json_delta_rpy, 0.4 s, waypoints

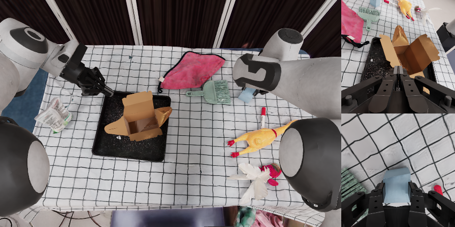R 618 -356 54, 1 0 -100, -53 -85 0, 36. L 552 199 184, -25 -71 -65, -96 8 28, 1. Camera 193 -11 853, 38 -1 -93, -2 -100 1

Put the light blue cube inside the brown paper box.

{"right": {"position": {"x": -11.0, "y": 27.9, "z": 133.0}, "rotation": {"roll": 0.1, "pitch": 0.2, "yaw": 0.2}, "grip": 0.00}, "left": {"position": {"x": -0.3, "y": 0.1, "z": 0.2}, "rotation": {"roll": 0.0, "pitch": 0.1, "yaw": 0.0}, "grip": 0.00}}
